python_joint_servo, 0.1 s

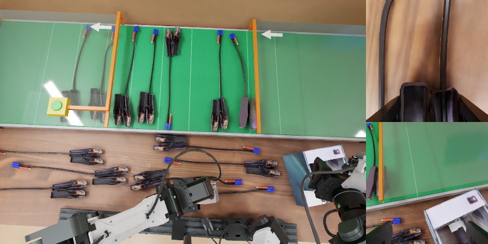R joints -56 47 61 -62 -32 -31, 193 -370 281, 75 -16 -64, -21 -98 0, 66. L joints -68 93 44 -25 2 13, 111 -43 27, 7 -29 -96, -99 -16 -3, 49. Camera 145 3 858, 25 -1 -97, 3 -100 2
right.servo_j([-0.970, 0.828, 1.061, -1.087, -0.555, -0.548])
right.gripper.move(0.066)
left.servo_j([-1.187, 1.620, 0.773, -0.431, 0.031, 0.228])
left.gripper.move(0.049)

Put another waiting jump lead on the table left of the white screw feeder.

left.servo_j([-1.187, 1.628, 0.754, -0.401, 0.070, 0.253])
left.gripper.move(0.030)
